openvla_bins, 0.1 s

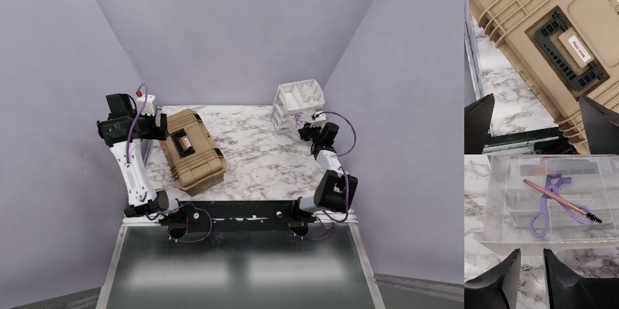R 390 -137 968, -21 -66 72, 98 -19 11, 23. L -310 -94 719, 10 -26 96, 99 14 -6, 86. Camera 953, 1 -49 -87

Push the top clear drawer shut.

125 119 134 130 127 129 66 128 128 128 128 128 128 255
